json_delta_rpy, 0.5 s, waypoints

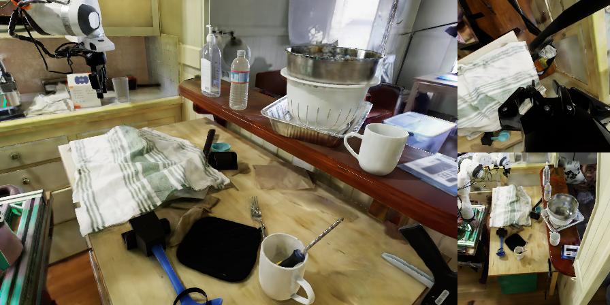R 295 540 176, 1 11 -99, 29 95 11, 49. Camera 285 -588 467, 40 79 -46, 90 -43 4

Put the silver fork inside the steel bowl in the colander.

{"arm": {"position": {"x": 36.0, "y": -59.7, "z": 125.8}, "rotation": {"roll": -6.3, "pitch": 0.4, "yaw": -13.1}}}
